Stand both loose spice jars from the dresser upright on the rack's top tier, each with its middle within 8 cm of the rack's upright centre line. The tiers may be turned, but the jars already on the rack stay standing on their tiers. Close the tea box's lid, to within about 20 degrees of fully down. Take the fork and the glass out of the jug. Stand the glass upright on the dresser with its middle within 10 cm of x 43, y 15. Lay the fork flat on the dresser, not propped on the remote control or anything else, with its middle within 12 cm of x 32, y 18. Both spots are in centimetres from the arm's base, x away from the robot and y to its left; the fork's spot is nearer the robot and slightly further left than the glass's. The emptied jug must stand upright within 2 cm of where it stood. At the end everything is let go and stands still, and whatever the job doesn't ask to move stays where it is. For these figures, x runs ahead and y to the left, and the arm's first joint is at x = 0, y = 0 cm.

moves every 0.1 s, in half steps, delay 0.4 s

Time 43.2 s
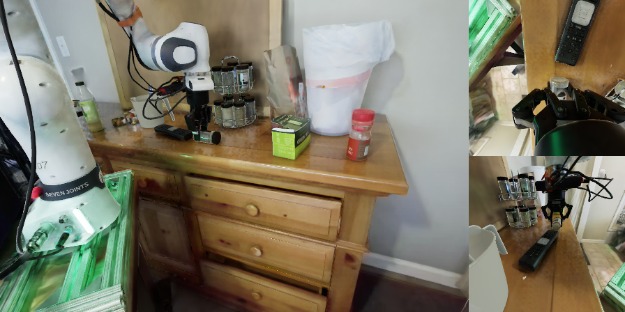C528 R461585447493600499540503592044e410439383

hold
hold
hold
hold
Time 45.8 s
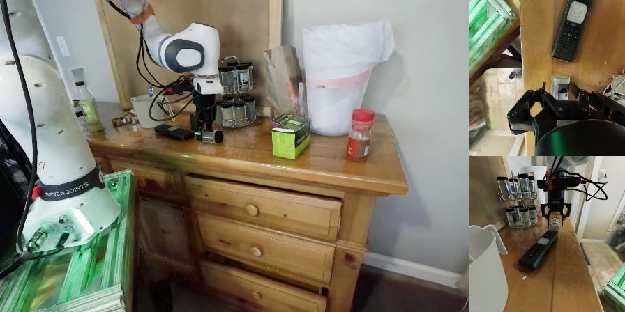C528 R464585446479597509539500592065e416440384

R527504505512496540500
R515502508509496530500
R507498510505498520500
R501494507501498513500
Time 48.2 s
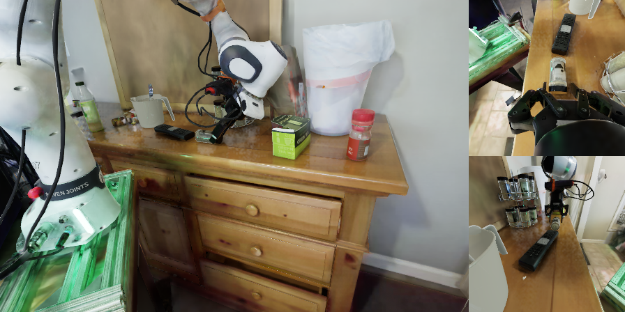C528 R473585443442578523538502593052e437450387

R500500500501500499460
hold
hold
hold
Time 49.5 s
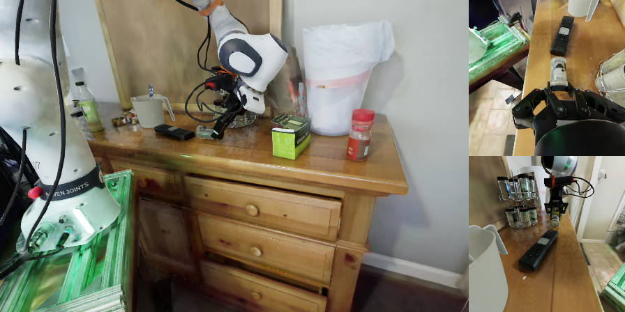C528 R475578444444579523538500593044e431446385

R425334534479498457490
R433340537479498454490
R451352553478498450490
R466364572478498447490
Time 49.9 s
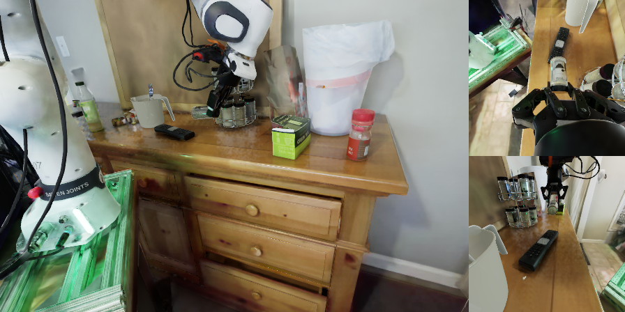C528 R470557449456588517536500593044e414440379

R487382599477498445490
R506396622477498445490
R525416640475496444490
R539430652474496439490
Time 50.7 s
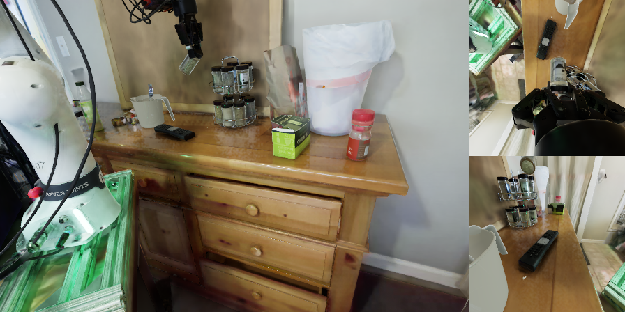C528 R464517474519598495531499595044e392437376

R541526565480498440490
R532530549482498445490
R528540534487500466490
R529548522491500481490
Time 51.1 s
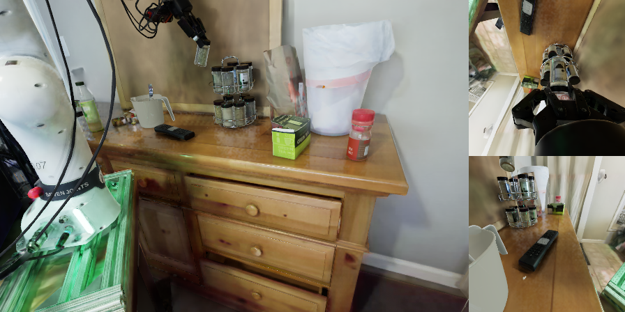C528 R472514489556581484528500596044e401439386

R525550510495502494490
R523548501
R514536498
R507524499
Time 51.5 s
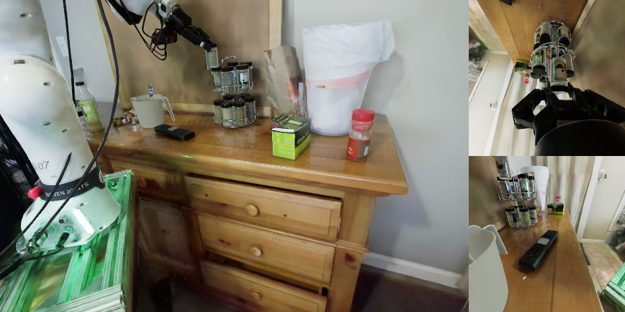C528 R477518494575564480526500597044e408441394

R503516500
R501512501
R501512501
R501512501
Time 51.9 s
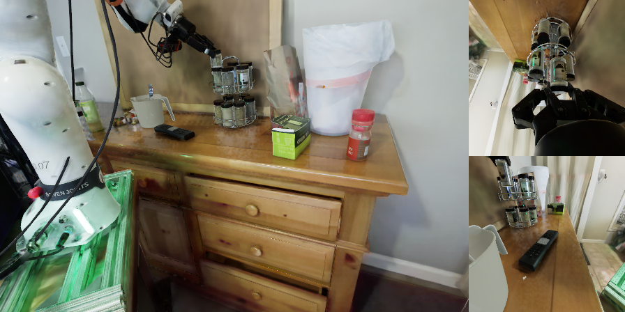C528 R479523494575563479527500596044e411443396

R501512501
R501510501
R501506501
hold
hold
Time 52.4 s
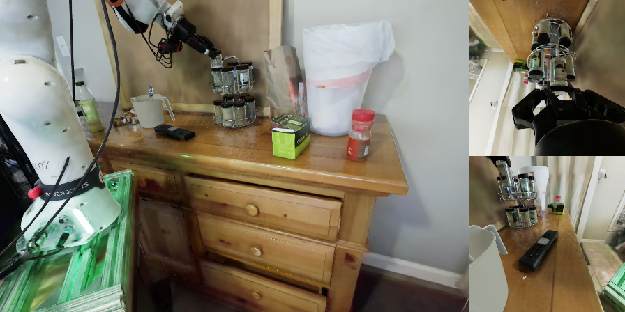C528 R479524494575563479527501596044e412443397

R501496501
R501496501
R500496503
R500496503
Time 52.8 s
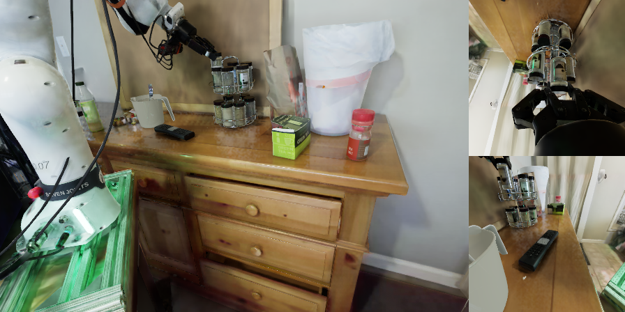C528 R480525494575563479527501596044e412443397

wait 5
R500506500
R501512499
R503518500
R503516500
R503518500
R503518500
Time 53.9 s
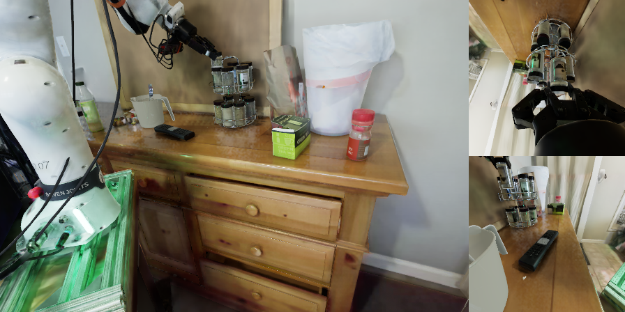C528 R480525495575563479527501596044e413443397

R503520500
R501522499
R501520499
R501520499
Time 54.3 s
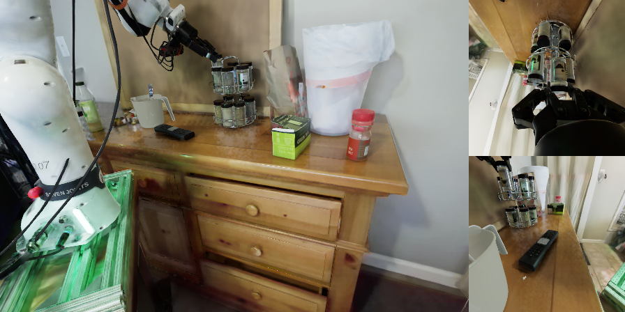C528 R480527495574563478526502596044e413444398

R499520499
R499522499
R499524499
R497522497
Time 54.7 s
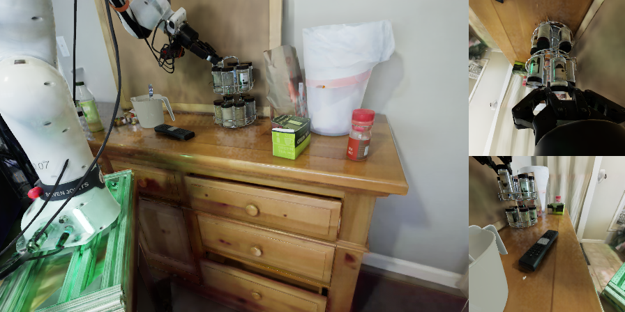C528 R480529495574563478527502596044e415445399

R497522497
R496524498
R497524500
R497522500
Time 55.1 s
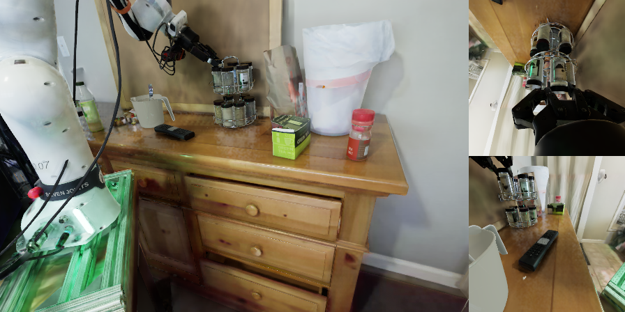C528 R481531495574563477527502596044e415445400

R497516500
R496512501
R496508501
R496506501
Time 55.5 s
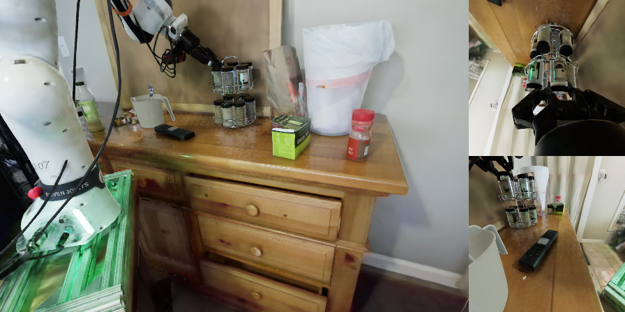C528 R481534495574563477528503596044e416446400

R496506501
R496506501
R499504499
hold
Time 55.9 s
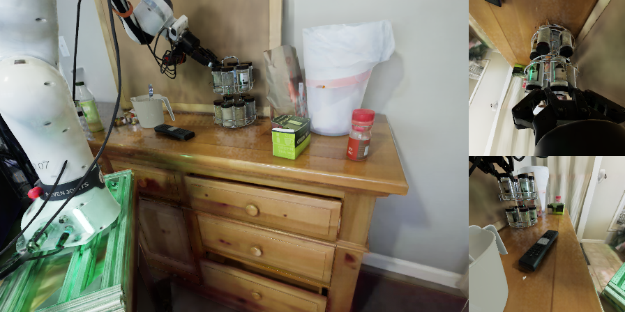C528 R481535495574563477528503596044e417446401

hold
R499502496
R499502496
R499502496
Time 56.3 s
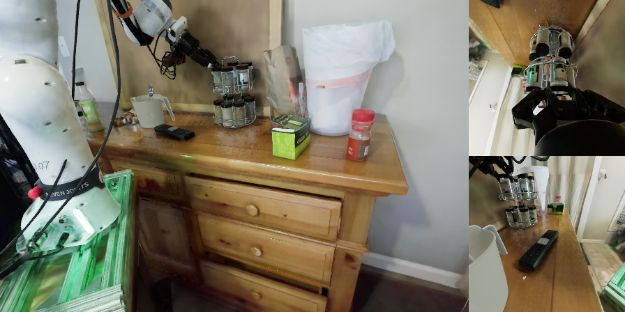C528 R480535495575563478527501596044e416446401

hold
hold
hold
hold
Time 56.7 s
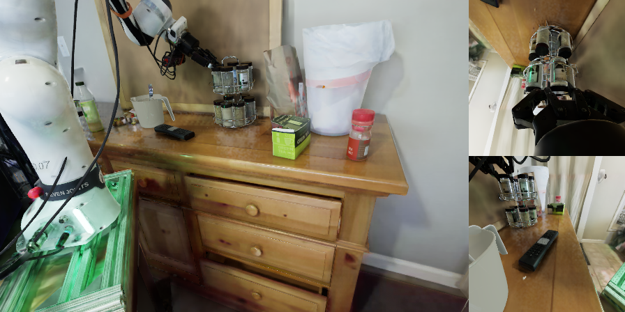C528 R480535495575563479526501596044e416445400

R499502499500500500514
R499502499500500500512
R499502499500500500512
R500500500500500500505
R500496503
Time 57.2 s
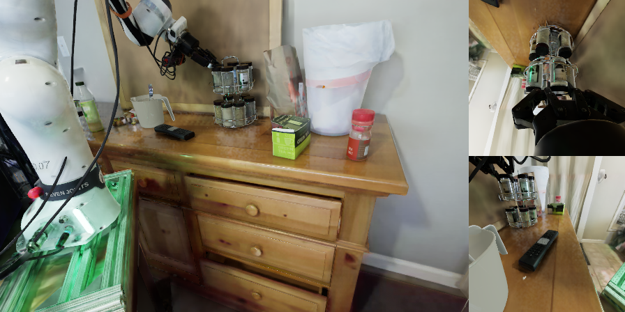C528 R480535495575563479526501596044e416445400

R500494506
R500494506
R500494506
R500494503
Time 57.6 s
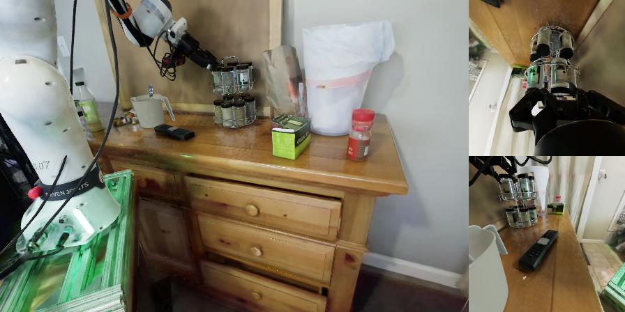C528 R480536494575563479526501596056e416445400

R500496503
R500498503
R480482508
R461468514
R433456518498494504495
R410448518497486508495
R376450519494464517500
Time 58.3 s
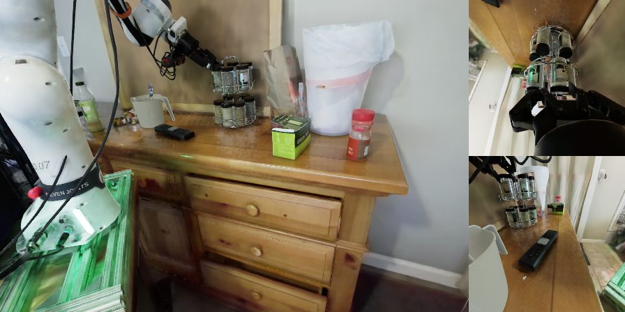C528 R480535495575562479526501596056e415445400

R350454524495442524500
R332466521495426527500
R328472511493420525500
R330480499488416525500
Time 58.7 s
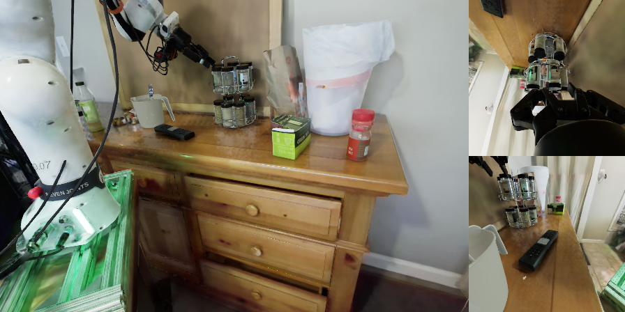C528 R471530500575565485521499598051e411444398

R330488493483416523500
R336498490482414522500
R343504492482414522500
R362518491479412522500
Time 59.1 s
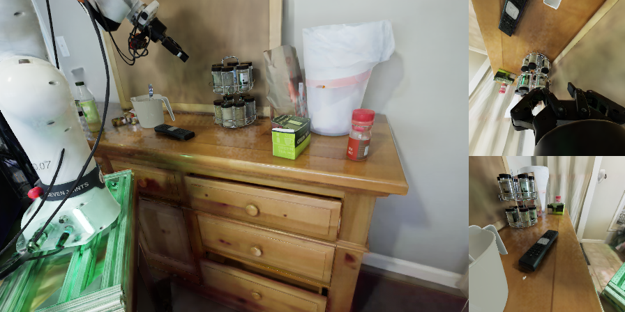C528 R444525508563577511484499599051e399439387

R376530492475412520500
R408544492475416517500
R434554496474420516500
R462570500480442510500
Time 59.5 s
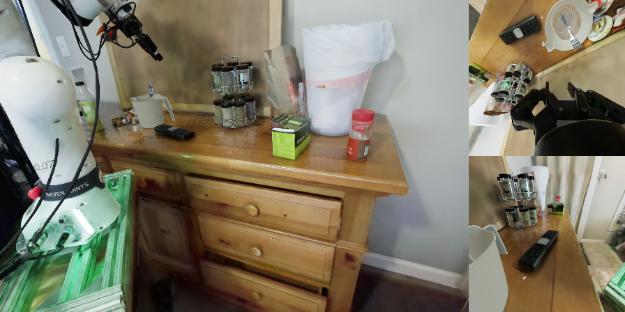C528 R413523510540587531439500579051e388437376

R476586506486462508500
R486588508490478504500
R490584507493488504500
R496558504494492503500
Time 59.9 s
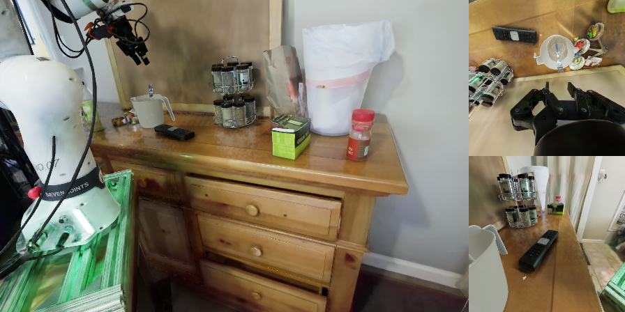C528 R401527510520592533413501550051e388437375

R499536501496494498500
R501520499497494497500
R503514497496494496500
R503514497496496496500
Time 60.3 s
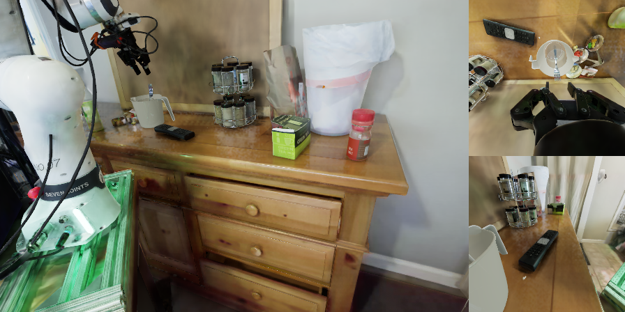C528 R399538511515594531410500543051e391437379

R502514496496496496500
R502514496
R500512497
R500506497
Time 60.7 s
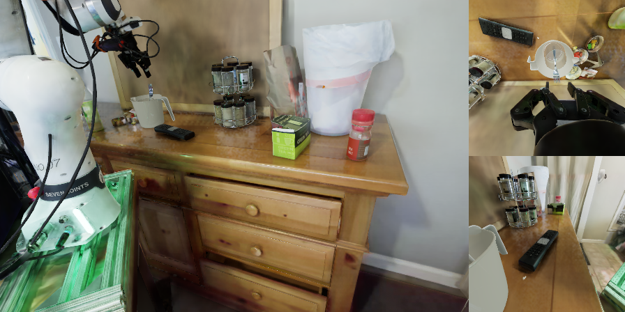C528 R399539512514594532410499543051e392437380

hold
hold
hold
hold
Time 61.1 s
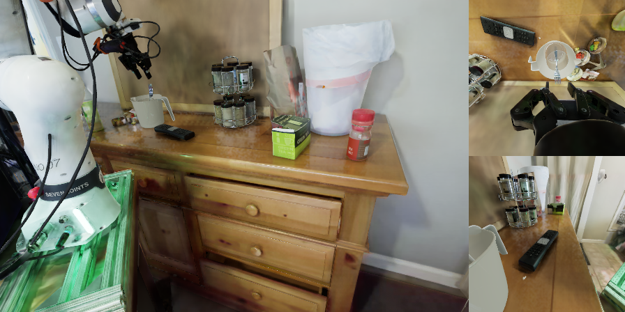C528 R399540511515594531409501541051e393438381

hold
hold
hold
hold
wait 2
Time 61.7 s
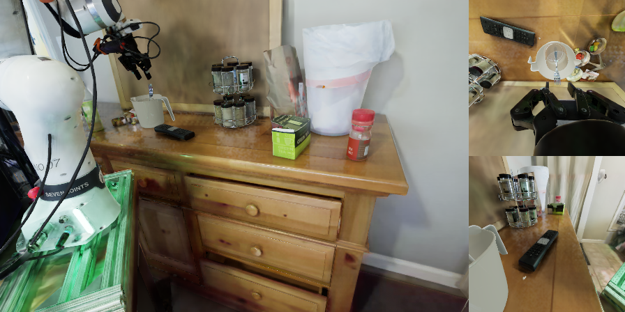C528 R399541511515594530409501541051e393438381

R498520504500496500500
R500542508500492500500
R502564517500492500500
R503580524500494503500
R502578528
R499568528503500506500
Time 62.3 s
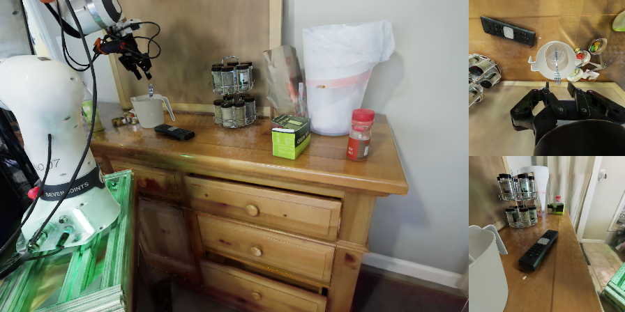C528 R400541511516594530408503540051e393438383

R493544525505500506500
R492524521505502506500
R492510518507502505500
R494504517506502503500
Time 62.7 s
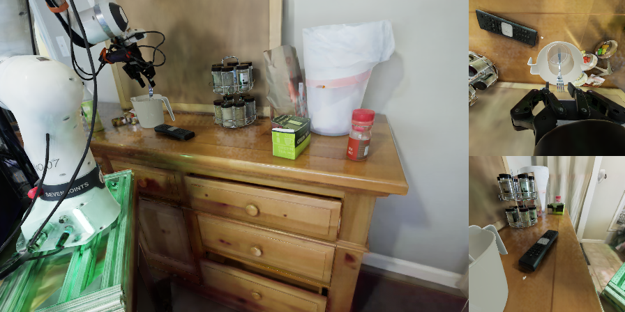C528 R401552512516595529407504537051e397439388

R492502515
R494504514
R494506511
R494506508
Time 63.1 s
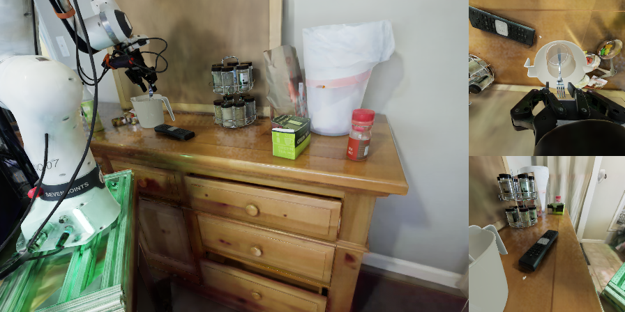C528 R401554513515594529407503538051e399440391

R497504506
hold
hold
hold
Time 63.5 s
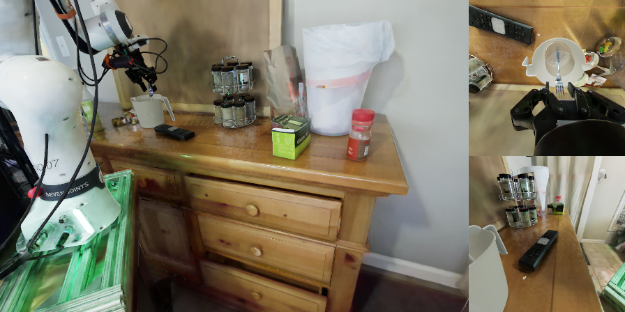C528 R401554515515594531408502538051e399440391

hold
hold
R500500497500500500460
R500500497500500500460
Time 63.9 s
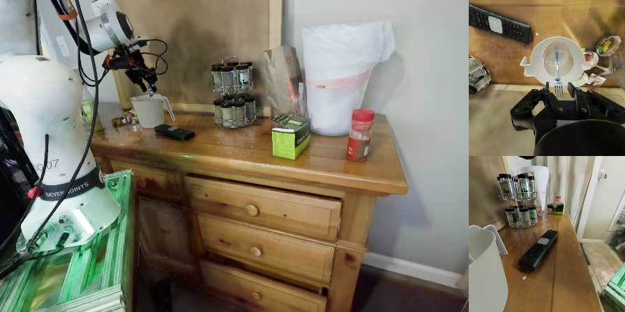C528 R400555515514594531408501538051e400440392

R500500497500500500460
R500500497500500500463
R500500497500500500473
R500500497500500500480
R500500497500500500480
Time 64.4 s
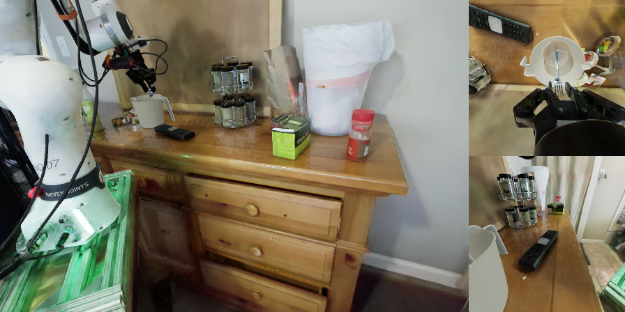C528 R400555515514594531408501538033e400440392

R500500497500500500480
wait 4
R500474497
R500450497
R500406494
R499370493
R498346489
R495336486494496497490
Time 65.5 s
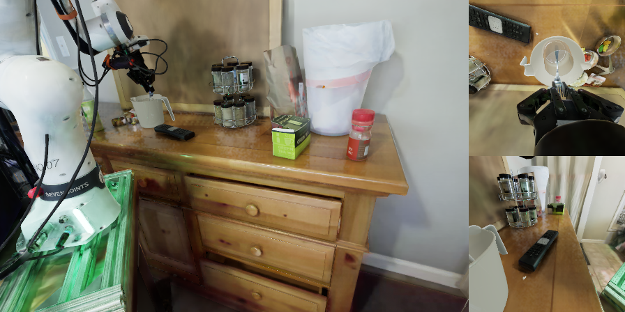C528 R400554516514594531408501538021e399440391

R507348466489504502490
R523364449484512506490
R557408415473528514490
R584444390467542520490
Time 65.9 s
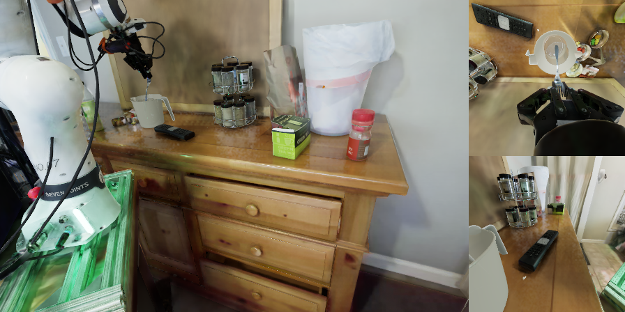C528 R401537517514593533408500539021e394438384

R596492377464548525490
R600524375466552528490
R594552378469558537490
R589570378471564543490
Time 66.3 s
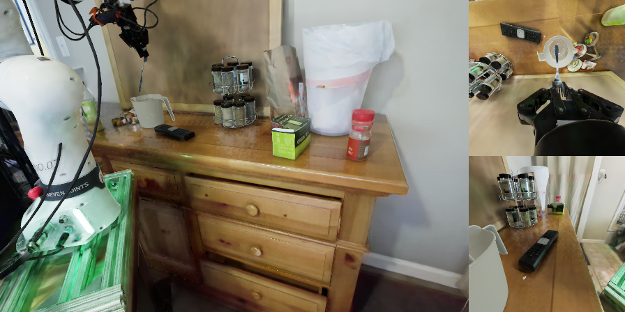C528 R407518509515595525413501549021e389437374

R583582377473564544490
R580586380474562543490
R576590384474562543490
R571592388476562544490
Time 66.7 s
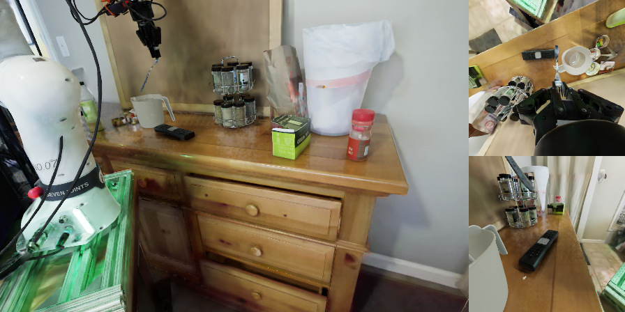C528 R424521491506600507430500571021e390437371

R568594391480562546490
R568596394483562546490
R567596395490562548490
R565596397495562551490
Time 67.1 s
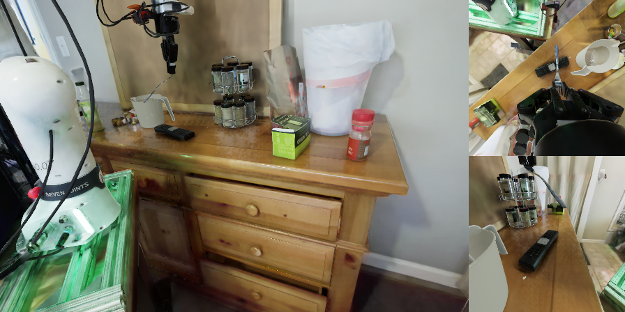C528 R440534472487599496457498590021e394437372

R561596398501562551490
R562598399505562553490
R558596409508560550490
R554596417508558550490
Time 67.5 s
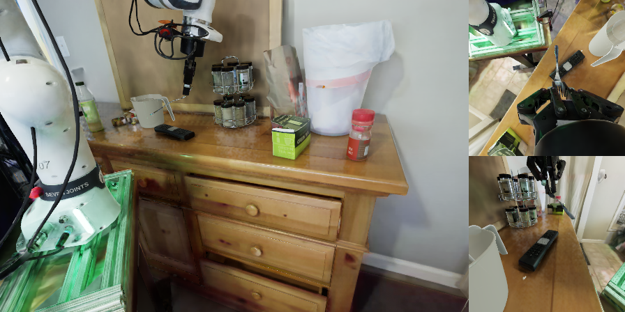C528 R454551452463593498493500600021e404437376

R538596446508540539490
R524596473507522526490
R513584502506508516490
R509572519505502509490
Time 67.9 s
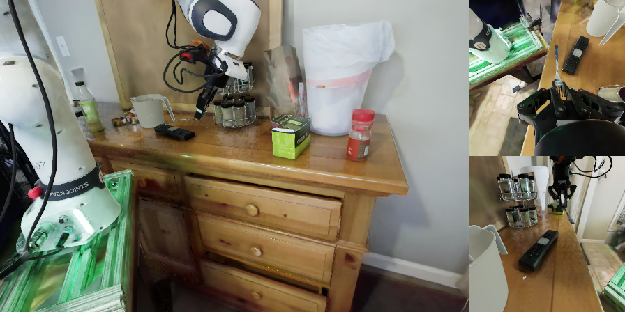C528 R464564436447584512523500597021e415439378

R509556524507500505490
R509546524507500502490
R506528524507500502490
R505514523507500502490
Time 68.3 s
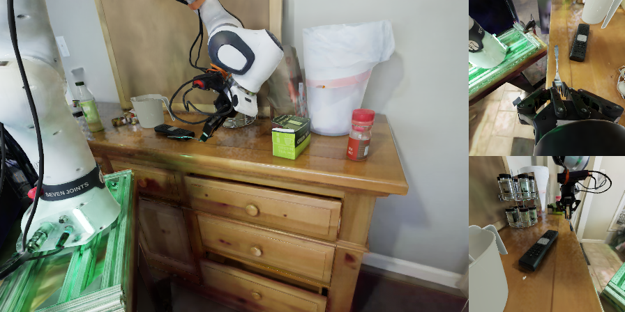C528 R467579428439577521536503593021e427444382

R505504523507500502490
R505500523507500502490
R505500523507500502490
R505500523507500502490
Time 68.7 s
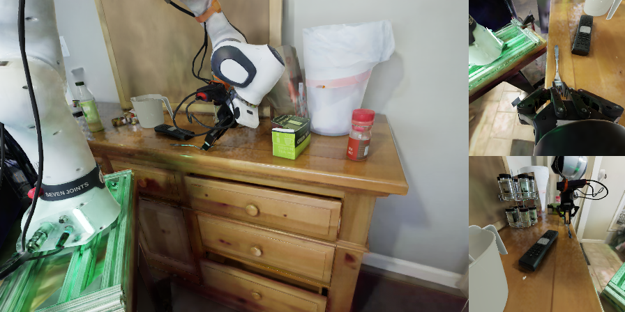C528 R467586428439576521537504593021e432446384

R505500517
R504502510
hold
hold
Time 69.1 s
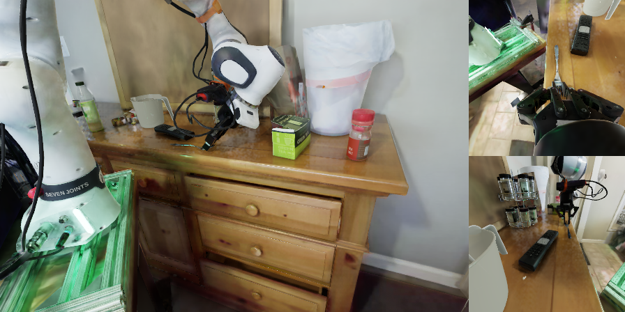C528 R467586430439576522537502593021e433447385

hold
R499496499
R497496500
R497496500
